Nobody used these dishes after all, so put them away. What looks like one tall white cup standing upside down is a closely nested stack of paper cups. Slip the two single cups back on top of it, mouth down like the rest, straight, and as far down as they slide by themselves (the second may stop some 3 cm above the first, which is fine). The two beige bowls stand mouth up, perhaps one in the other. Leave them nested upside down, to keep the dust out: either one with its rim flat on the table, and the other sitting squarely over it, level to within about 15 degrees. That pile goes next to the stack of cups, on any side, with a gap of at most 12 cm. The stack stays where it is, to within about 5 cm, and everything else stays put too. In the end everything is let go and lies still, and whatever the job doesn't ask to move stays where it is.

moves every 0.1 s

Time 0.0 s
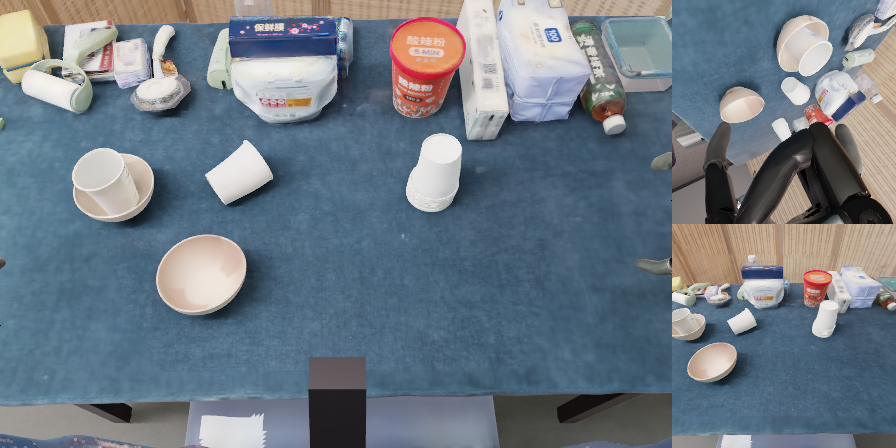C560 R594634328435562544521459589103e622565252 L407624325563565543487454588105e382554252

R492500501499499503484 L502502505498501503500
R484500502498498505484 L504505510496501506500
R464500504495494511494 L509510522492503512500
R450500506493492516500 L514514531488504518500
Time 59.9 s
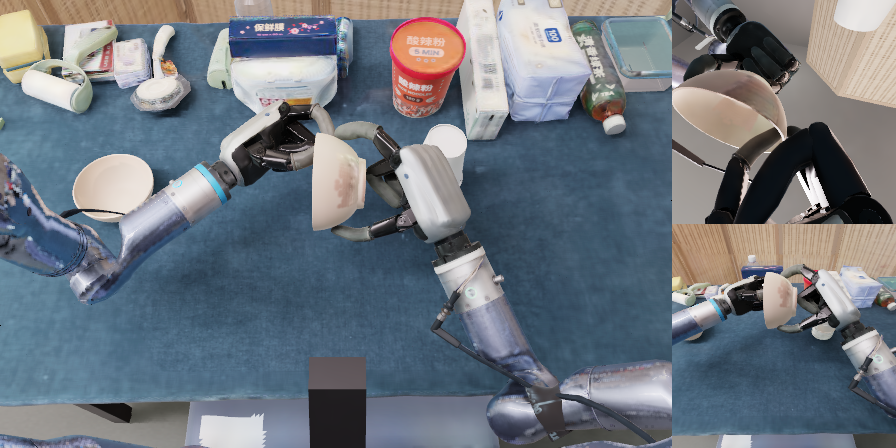C560 R504627335400497503504443582096e586607273 L500626348579446472533500594003e431585304

R500500500500500500483
R500500500500500500483
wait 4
L501501500500500500540
L501501500500500500540
L500501500500500500525
L498500503501499500506
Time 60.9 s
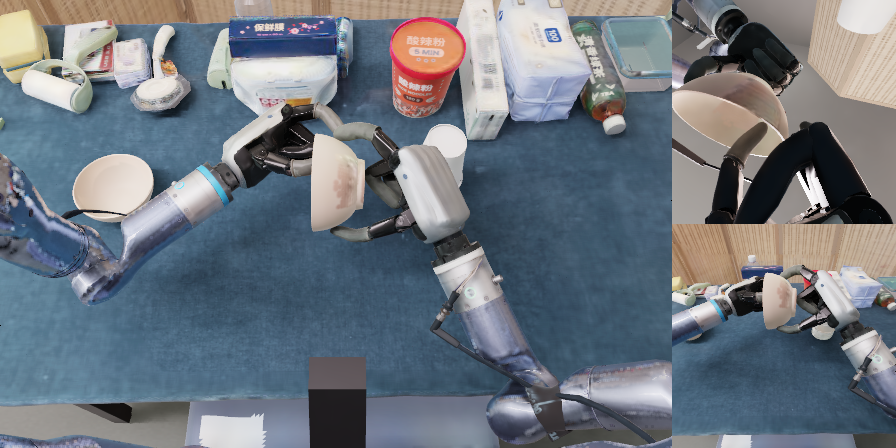C560 R503627335400498502503443582096e586607273 L501626348579446472534500594033e431585304

L498500502
L499500501
hold
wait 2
L492500502
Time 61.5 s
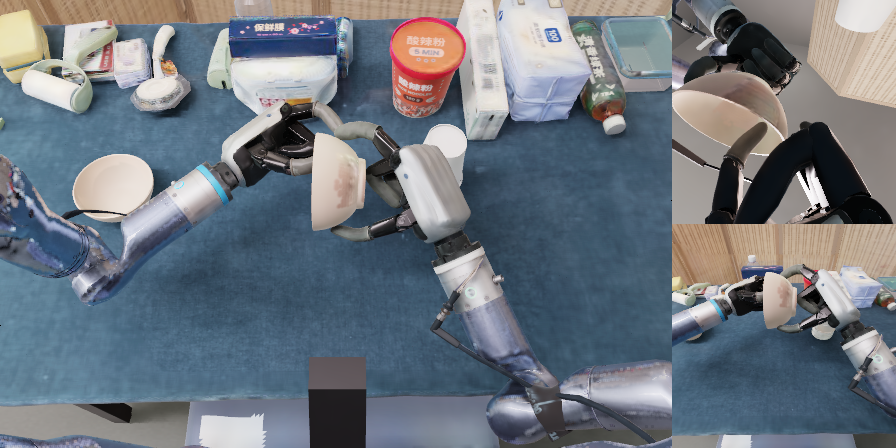C560 R504627335400498503504443582096e586607273 L501626348579445472533500594033e430585303

L484500503
L472500507500500503500
L464499510499500505500
R500503502500500496490 L453497523499497514500
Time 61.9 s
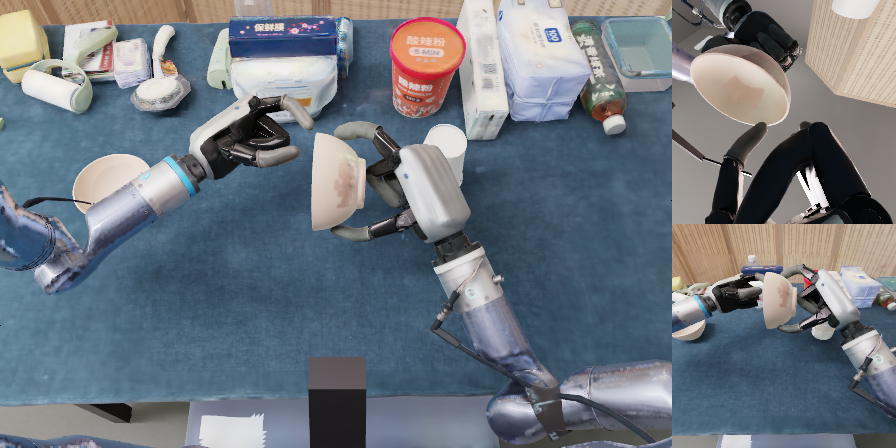C560 R503627335400499503503443582096e587606274 L489626352582449474532503595033e425581304

R500505504500499493490 L448497531498496521500
R500511509500499485490 L445494537497496524500
R501516513500499478490 L445495536496496525500
R501518515499498474490 L444495536496496525500
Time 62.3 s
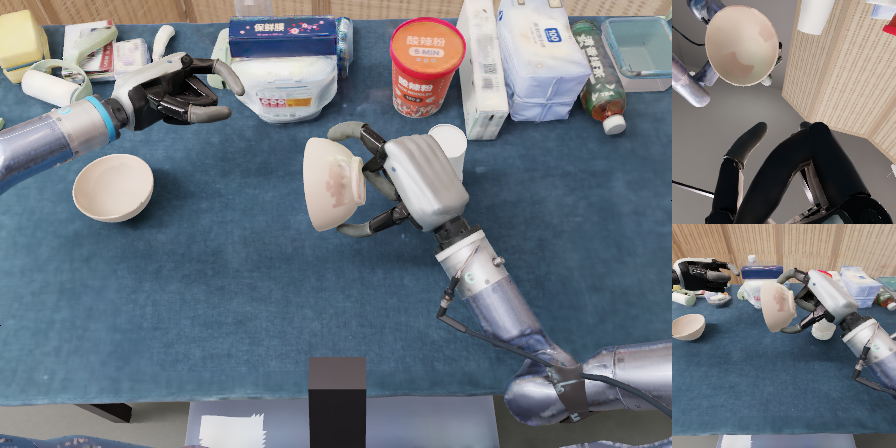C560 R504632339403524502488443581096e592601278 L467624366595477481523518596033e419561308

R501520516500498472490e516474523 L444495536496496525500
R500519516500498471490e510475523 L443499534497496527500
R499520516499498471490 L442502533497496529500
R498519515498498472490 L447513521496496530500
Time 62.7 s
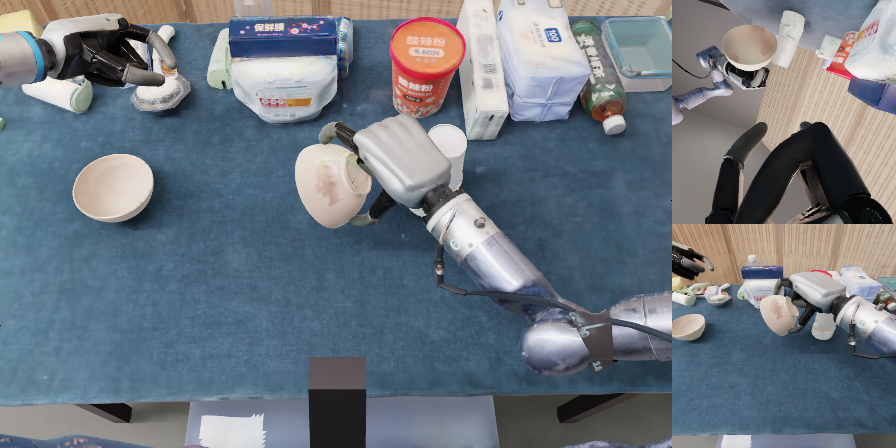C560 R504641346422563501463453580096e595592286 L444625378598512488508530595033e421549309

R499520515498498472490 L453521511497496531500
R498520515498498472490 L460532498495495530500
R498520516499498472490 L463538491495494530500
R496519515499498473490 L467539487494494529500e519485503
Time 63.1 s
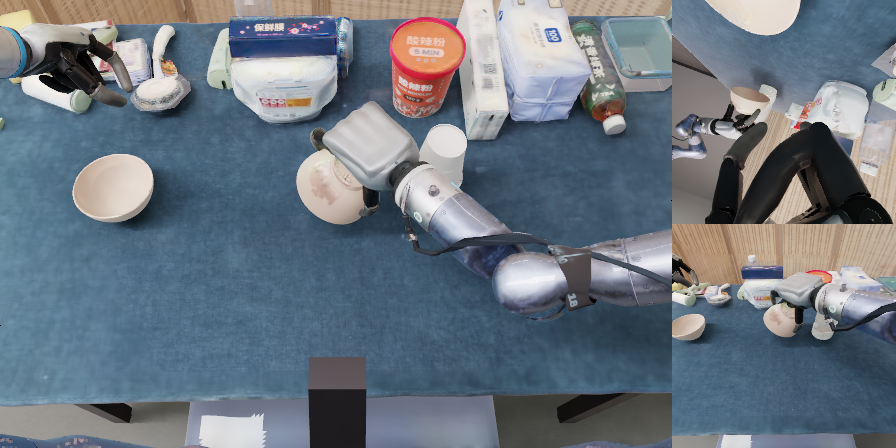C560 R504649352452588500446470578096e591586295 L429636378587549491491534594033e428541311

R497519515499498472490 L469539485494493527500e520493504
R498519514499499474490 L476533488496494522500
R499520513499500476490 L482530488495495518500
R499523509499500482490 L487521491496497513500
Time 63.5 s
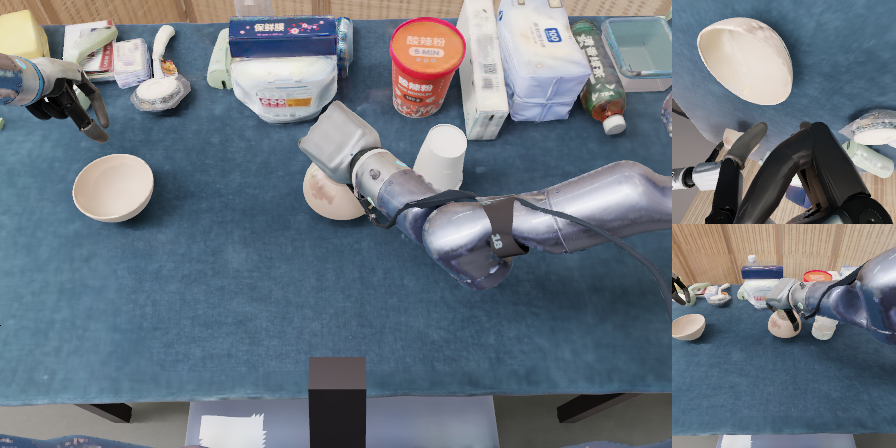C560 R504658359491600500437495577096e574579307 L417651374565576493471533590033e438542313

R498524506499499487490 L491513494498499509500
R500522502499499493490 L495506497499500504500
R499517499 L499502498
R500510499
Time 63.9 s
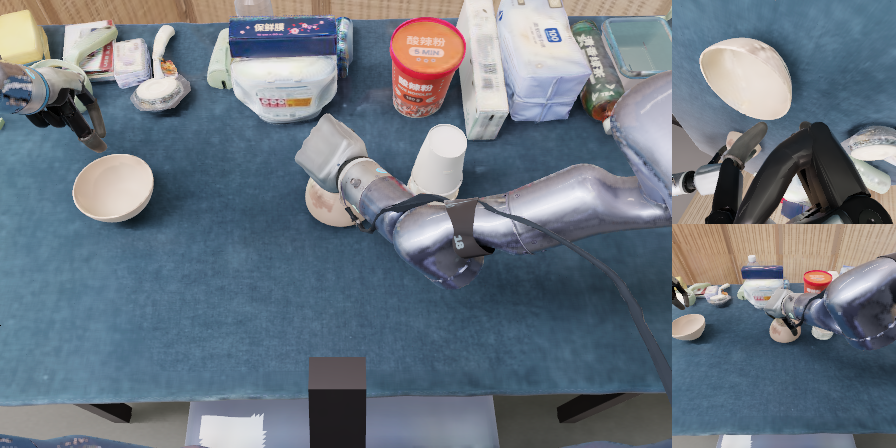C560 R504665360500600499436500577096e567580308 L415653372561579492469533589033e442544314

R500504499
hold
hold
R500501499500500500514 L500504499
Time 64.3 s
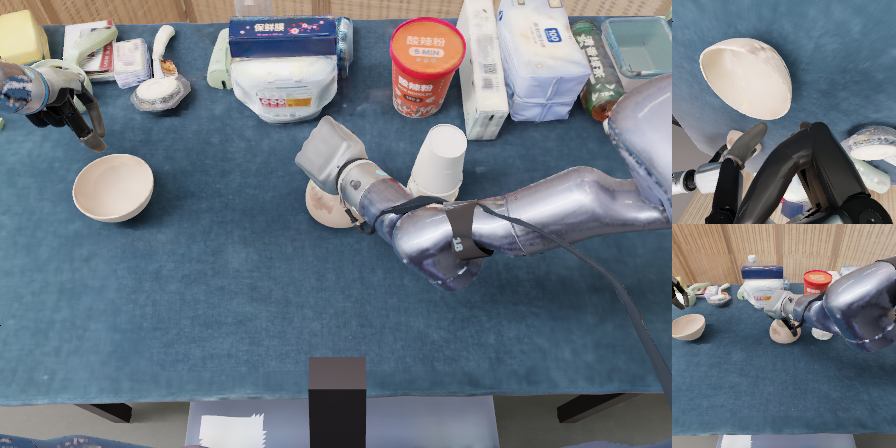C560 R504665360500600499436500577096e567581308 L415653372561579493468533589033e442545314

R500501499500500500511 L501509498500499501500
R500492500500500500509 L500508498
R500483500 L501503499
R501471502500500502500
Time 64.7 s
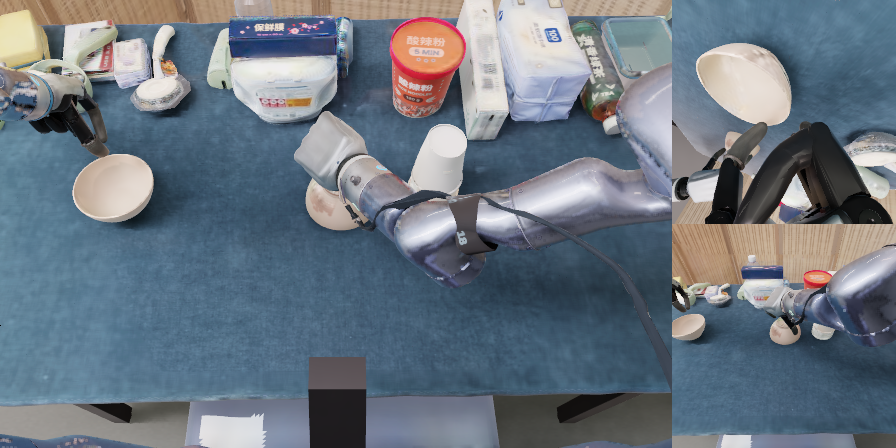C560 R504663360500600499436501577098e567579309 L415655372561579493467533589033e443547314

R502465502500501503500
R506463504500501513500
R509466504500501524500
R517469506500502528500
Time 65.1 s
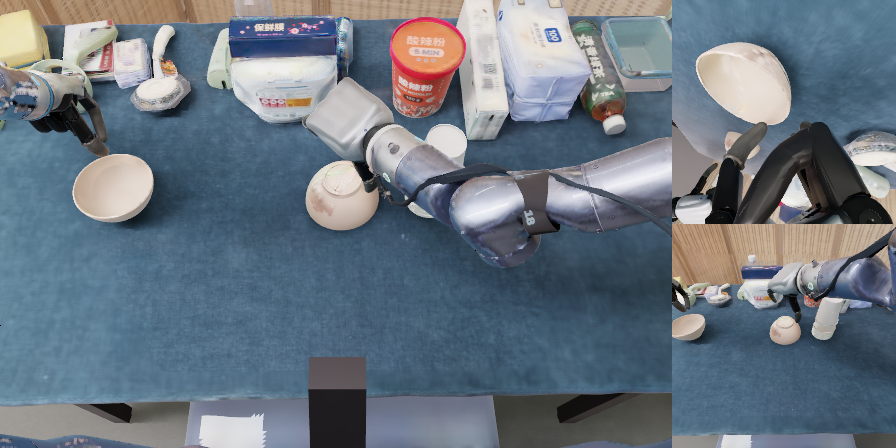C560 R505649360480598498438489578098e580573307 L415655372561579493467533589033e443547314

R516469504500501529500
R515471501500501529500
R516474497501501529500
R515479491501501529500
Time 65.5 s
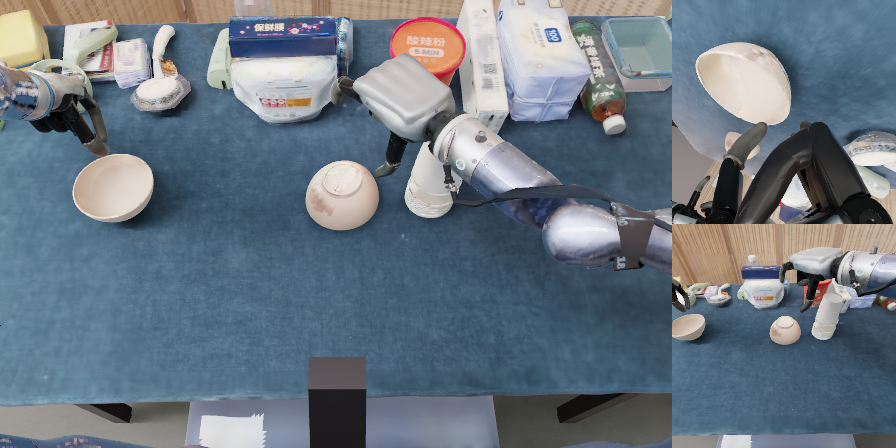C560 R511635360433574496454462580098e601583288 L416655372560579493467533589033e443547314

R515483486501501528500
R513487478502502527500
R512490472502502527500
R510494466501501529500
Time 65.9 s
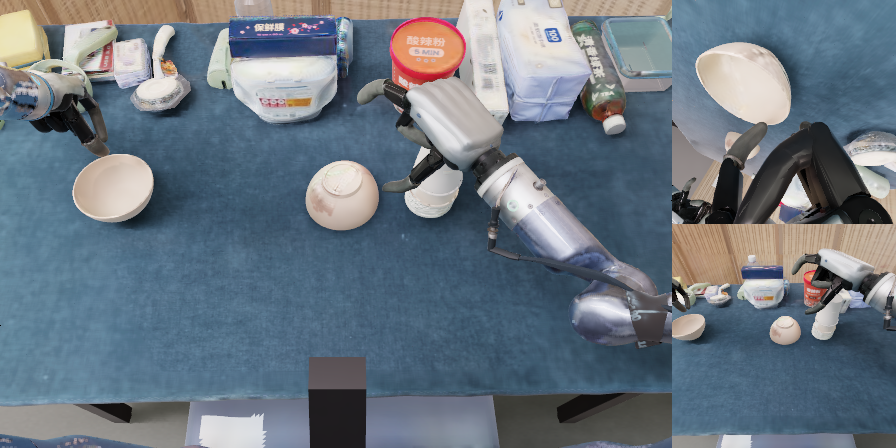C560 R516629350408539498476447582098e604592275 L416655372560579493467533589033e443547314

R510495464501502529500
R507497467501502525500
R506496472500501521500
R504497481500501514500
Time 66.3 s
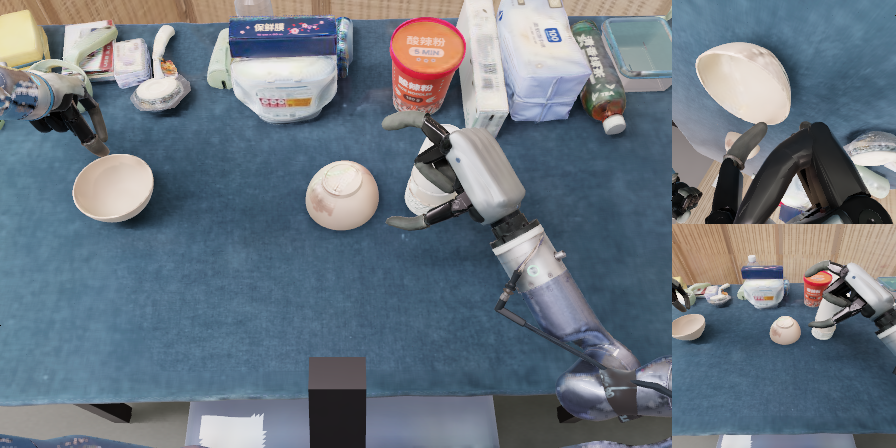C560 R519628338400506499496443582098e599601267 L416655372560579493467533589033e443547314

R502499488501501508500
R501499495500500504500
hold
hold
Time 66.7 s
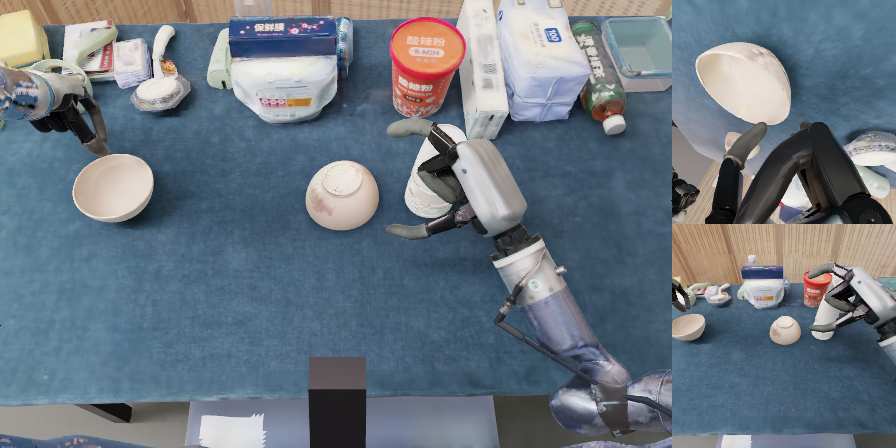C560 R519627336400501500499443582098e597603265 L416655372560579493467533589033e443547314

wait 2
L500503499
L500505499
L501507498
L500507497
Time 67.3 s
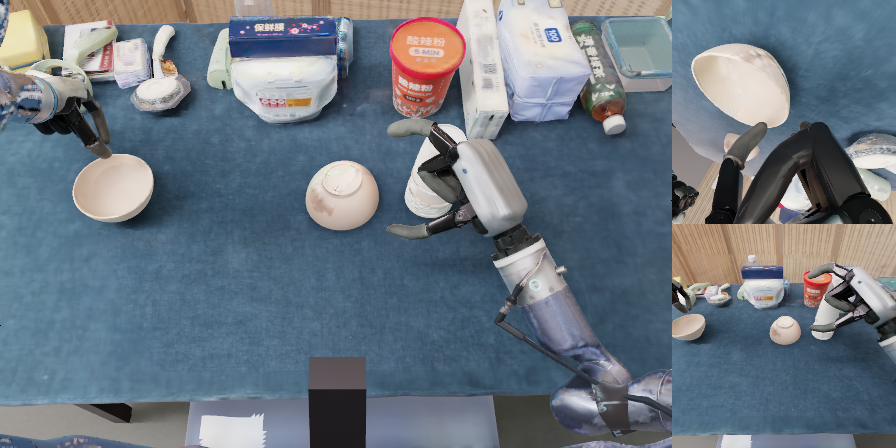C560 R519627336400501500499443582098e597603266 L416657372560579493467533589033e444548314

L499508496
L499508496
L499508496
L500507497
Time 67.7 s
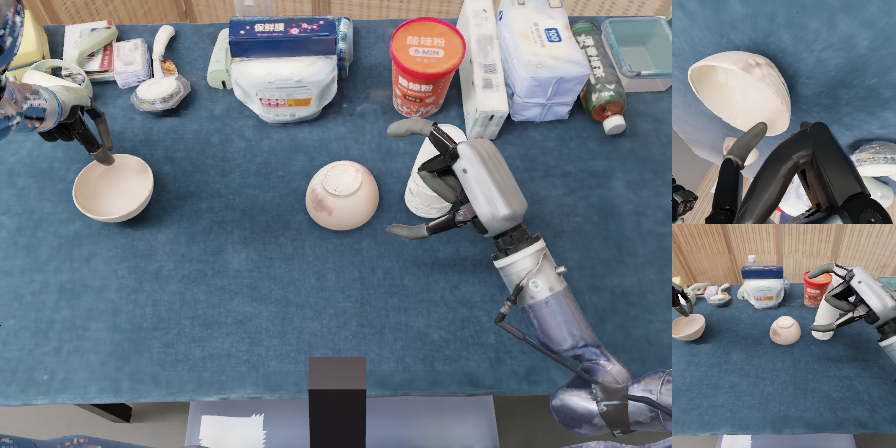C560 R519627336400501500499443582098e597603266 L416659371560579493468533589033e445551314

L499507497
L500507497
L499507497
L500507497
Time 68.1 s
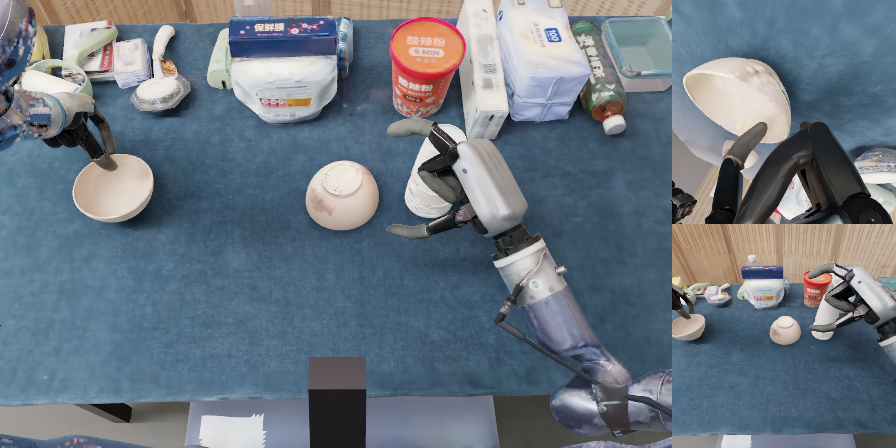C560 R519627336400501500499443582098e597603266 L417662370560579493468533589033e446553315

L499508497
L500508497
L499507497
L499506497
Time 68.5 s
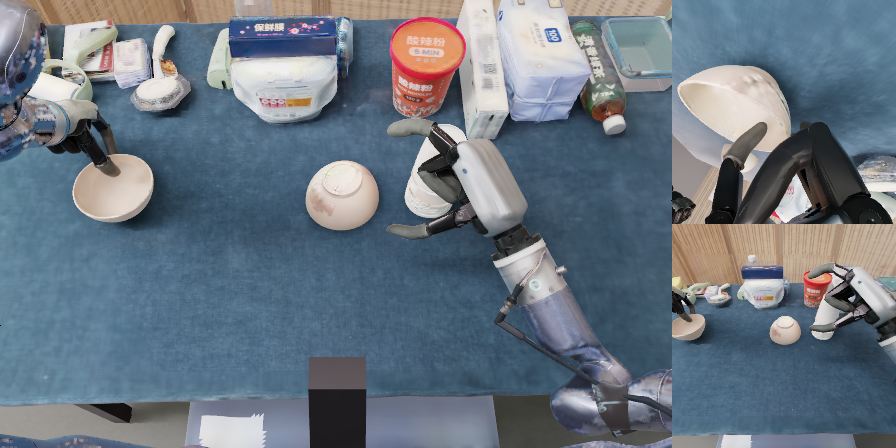C560 R519627336400501500499443582098e597603266 L417665369560579493468533589033e446555314

L499503498
L499502499
hold
hold
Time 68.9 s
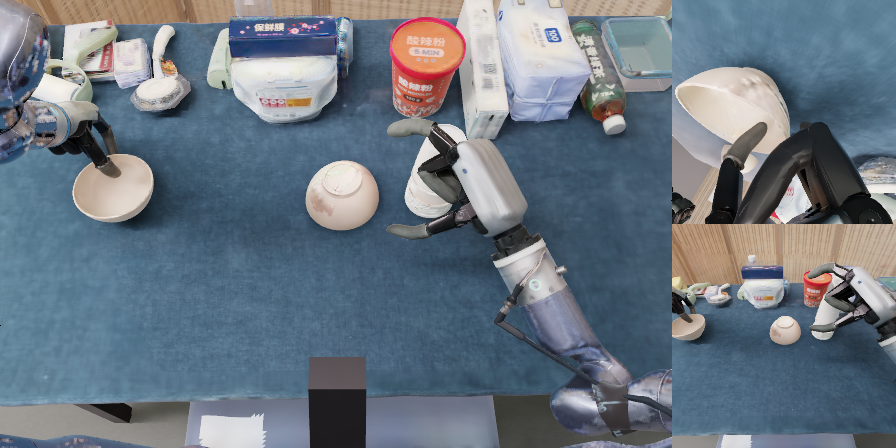C560 R519627336400501500499443582098e597603266 L417665369560579493468532589034e446556314

L499501498
L499501498
L499501498
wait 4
L500500500500501500464
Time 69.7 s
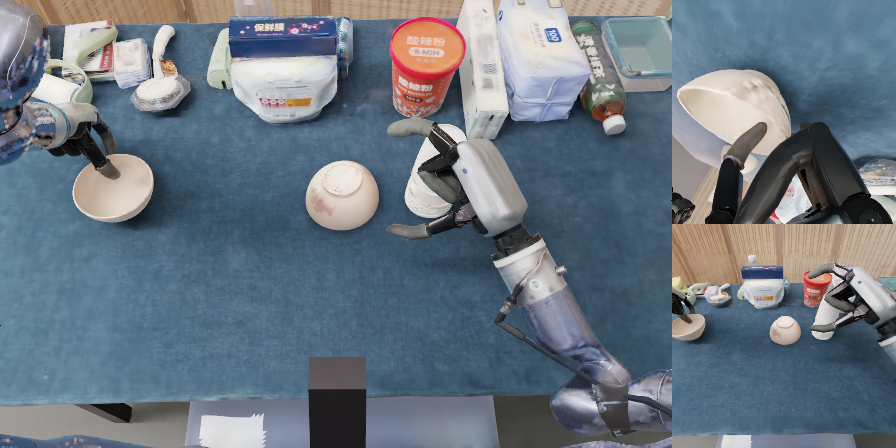C560 R519627336400501500499443582098e597603266 L417665369560579493467533589034e446556314

L500500500500501500464
L500499501500500500489
hold
hold
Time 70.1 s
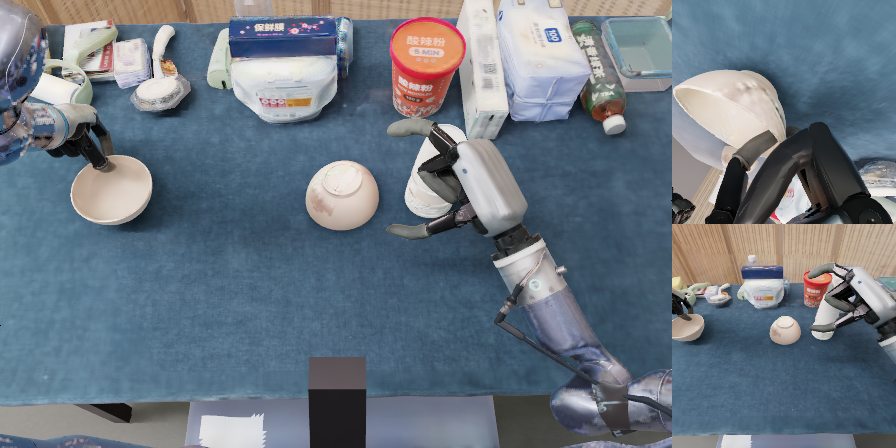C560 R519627336400501500499443582098e597603266 L416665369560579493468533589003e446555314

L501499501
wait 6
L500492500
L500484500
L507474499501501496500
L513469496502501493500
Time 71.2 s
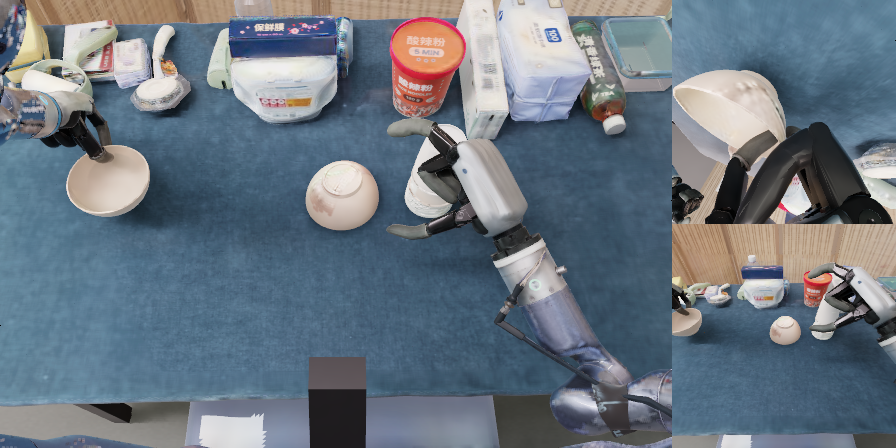C560 R519627336400501500499443582098e597603266 L418658368563577492470533589003e444549314

L531471492503502483500
L548477488504504474500
L555480485505505470500
L556480484505505470500
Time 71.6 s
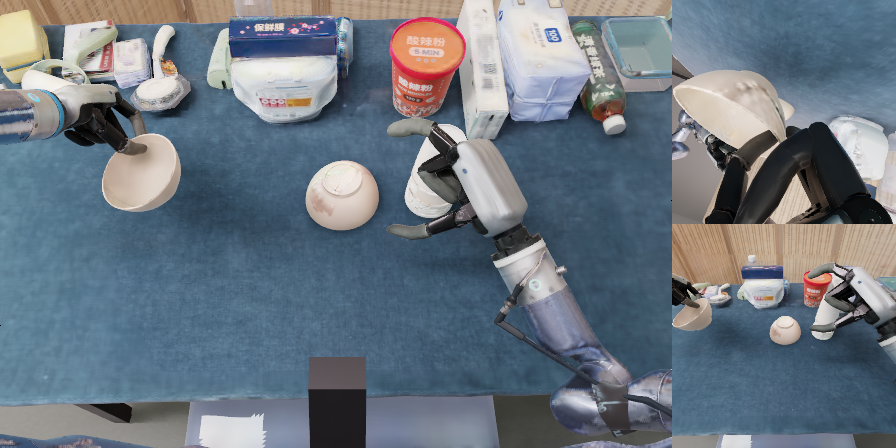C560 R519627336400501500499443582098e597603266 L438648364585552492488535593003e434542312

L557480484505505469500e466508494
L557480485505505469500e468517494
L556479486505504469500
L558479487506505469500
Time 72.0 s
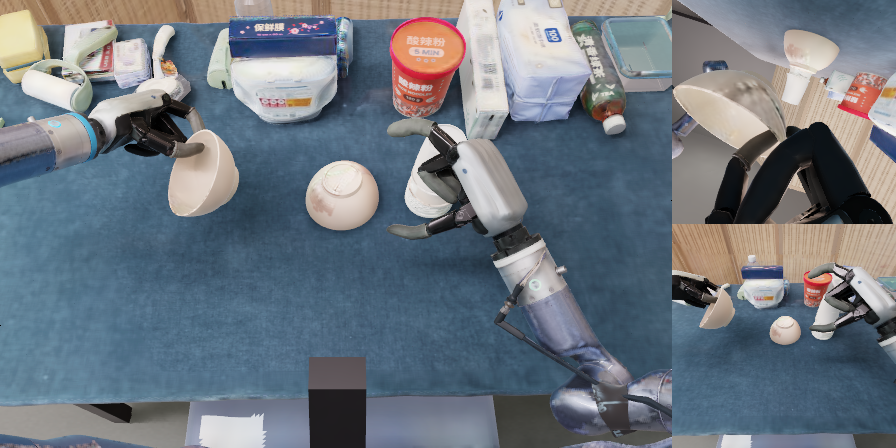C560 R519627336400501500499443582098e597603266 L461639358599511487509529595003e424550310

L558481485505506469500
L558481485505505469500
L558481485505505469500
L558481484505505469500
